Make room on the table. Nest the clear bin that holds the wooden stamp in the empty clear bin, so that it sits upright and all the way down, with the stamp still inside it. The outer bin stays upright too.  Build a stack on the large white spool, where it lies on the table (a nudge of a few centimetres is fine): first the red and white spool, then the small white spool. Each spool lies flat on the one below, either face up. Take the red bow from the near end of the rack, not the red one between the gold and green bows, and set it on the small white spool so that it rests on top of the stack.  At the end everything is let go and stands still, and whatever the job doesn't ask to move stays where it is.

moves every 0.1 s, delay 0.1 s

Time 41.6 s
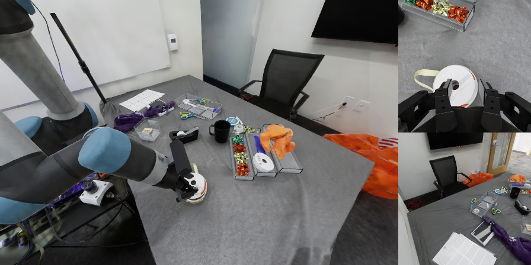C542 R490606305546587521532505405042

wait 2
R504501500500500501500
R513503501501502504500
R527506503502506509500
R541510507502509515500
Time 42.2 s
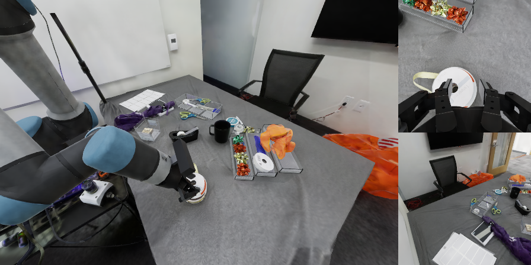C542 R491606305545587520532506405042

R551512512501511518500
R557513519500512520500
R558513527498514520500
R557512534495514520500
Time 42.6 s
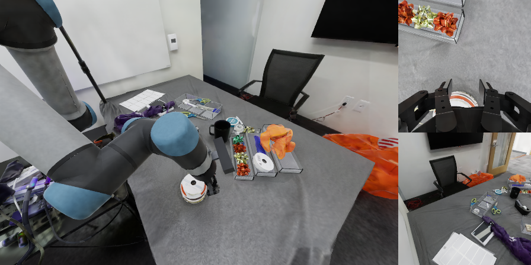C542 R511610309526595516515513402042

R552511539493513518500
R544509541492512515500
R535507539492510512500
R525505532493508509500
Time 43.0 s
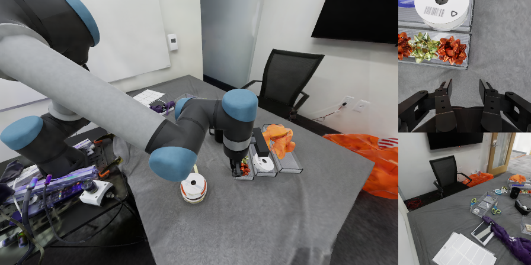C542 R527613321508599507498507400042

R516504521495505506500
R507504510498502503500
R502503503
R500503501
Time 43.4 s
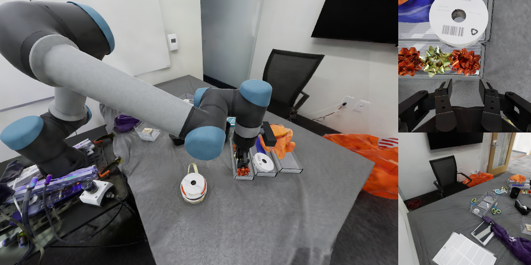C542 R534614330500600500490500400042

R500503500
R500502500
hold
hold
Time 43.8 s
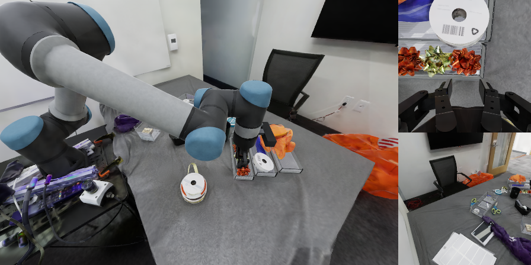C542 R534614330500600500490500400042

hold
R506503500
R511505500
R514508500
R513509501
R511511501
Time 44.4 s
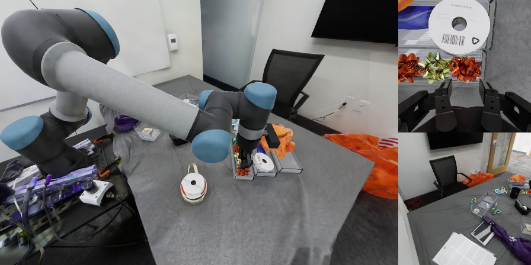C542 R538616330500600500490500400042

R509513501
R505515500
R504515500
R502513500
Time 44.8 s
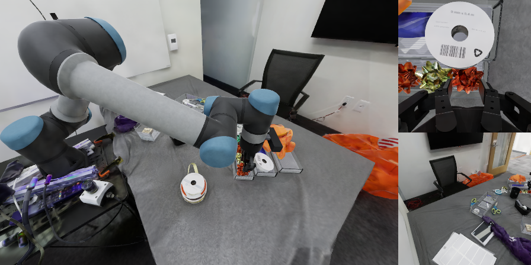C542 R541621330500600500490500400042

R501511501
R500509501
R499508501
R499507500
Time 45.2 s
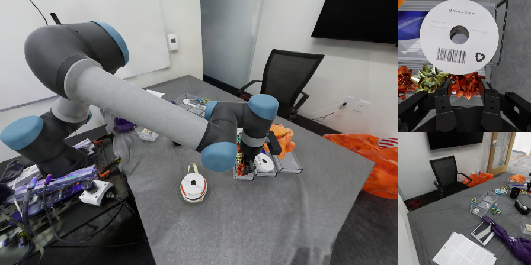C542 R541624330500600500490500400042

R499506500
R499504500500500500460
R499502501500500500460
R499502501500500500460
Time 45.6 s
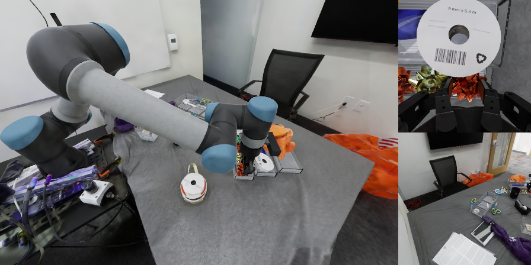C542 R541626330500600500490500400035

R499501500500500500471
R499501500500500500471
R499500500500500500471
hold
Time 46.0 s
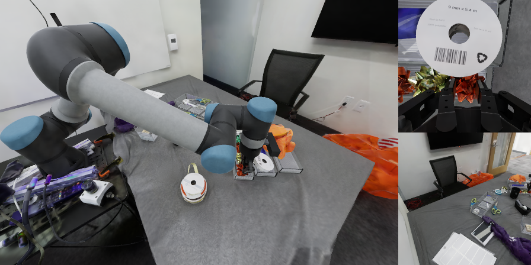C542 R541626330500600500490500400029

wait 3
R500493500
R500487500
R500482500
R501481500
R502481500
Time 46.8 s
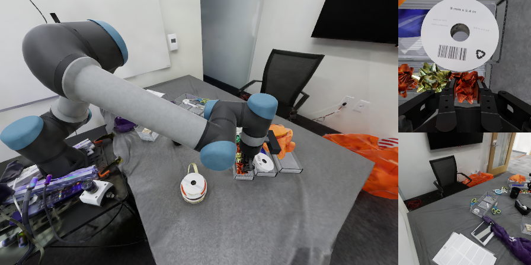C542 R541623330500600500490500400028

R502481500
R501481499
R501481499
R501482499
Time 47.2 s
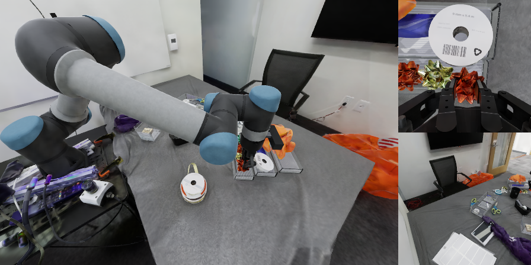C542 R540617330499600500490500400028

R500482499
R498483498
R497483498
R494485497
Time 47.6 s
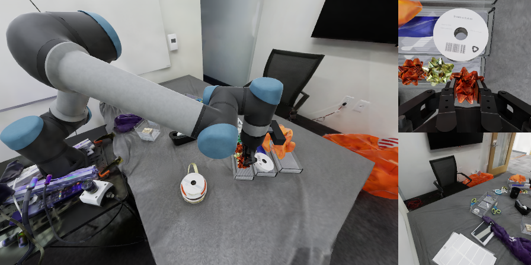C542 R540612330500600500490500400028

R492487496
R494492496
R498495498
R500498499
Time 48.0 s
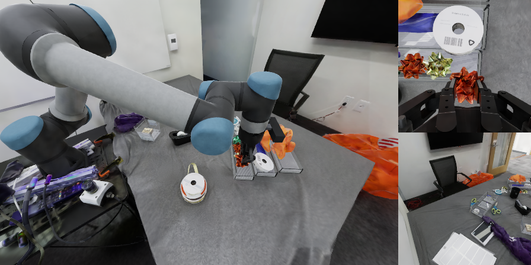C542 R538608329500600500490500400027

R500498499
R501498499
R501498500
R501498500
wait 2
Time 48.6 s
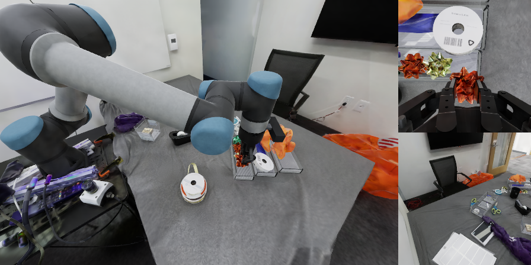C542 R538608329500600500490500400027

hold
R496499497
R483497489
R465496479
R446496471
R432497469
